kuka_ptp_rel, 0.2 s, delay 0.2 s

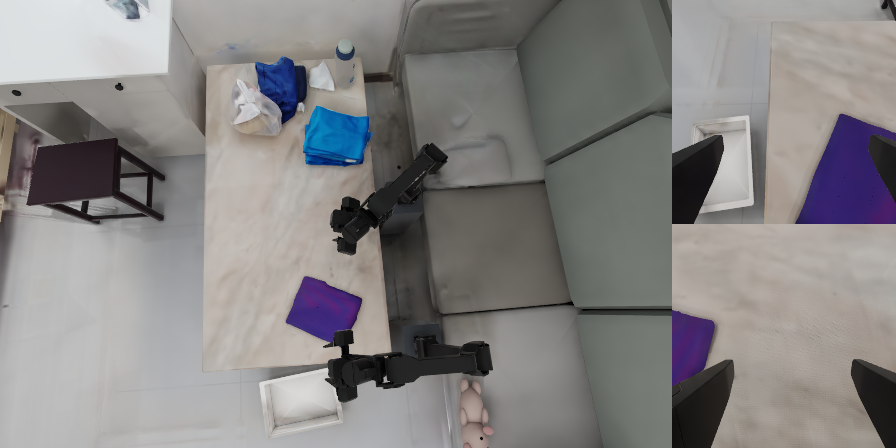R joints 40 81 79 -59 22 46, 297 -124 216, 57 0 -82, -17 -98 -11, 68. L joints 0 71 73 -45 0 0, 353 288 265, 74 -1 -67, -1 -100 0, 86. Camera 321 119 1363, -2 -22 -97, -100 7 0

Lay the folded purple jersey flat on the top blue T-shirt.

R: PTP_REL {A1 6.27, A2 9.49, A3 6.38, A4 -2.78, A5 -0.20, A6 12.23}
R: GRIP(54.9)
